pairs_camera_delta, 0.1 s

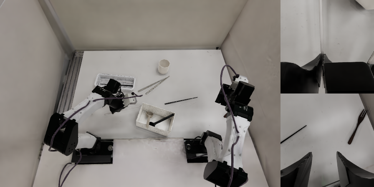R 433 25 833, 26 -28 92, 93 31 -17, 44. L -123 96 939, 39 34 85, 26 85 -46, 5. Camera 951, 0 -49 -87

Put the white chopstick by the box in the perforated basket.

R: grip=+1 | L: position x=-2 y=-20 z=-1 rotation rx=-1.6 ry=+0.4 rz=+4.8 grip=-5
